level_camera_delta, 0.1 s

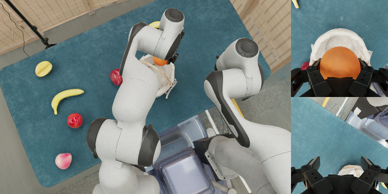R 306 1029 288, 0 100 1, -55 1 -84, 85. L 79 1123 405, -8 99 -13, 84 -1 -54, 69. Camera 1332, 0 98 19, 100 0 0

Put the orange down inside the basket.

R500500500500500500501 L508510504501500500461
